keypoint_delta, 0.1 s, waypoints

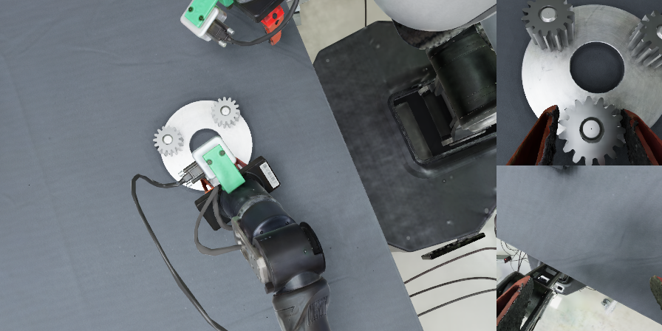R 6 720 330, 14 97 -20, -68 24 69, 83. L -39 791 124, -36 77 52, 81 -1 58, 42. Camera 823, 0 99 17, 100 0 0

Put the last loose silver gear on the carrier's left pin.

L500505499518500513484499491
